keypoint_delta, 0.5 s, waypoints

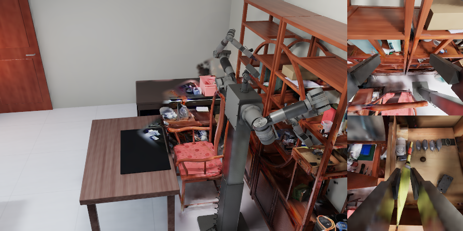R 1008 1319 1834, 58 80 13, 20 2 -98, 14. L 702 877 2529, 78 62 8, 13 -3 -99, 80. Camera 1428, 0 50 87, 100 0 0

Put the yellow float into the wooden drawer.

R554525477509487514514486528 L500500500500500500500500500
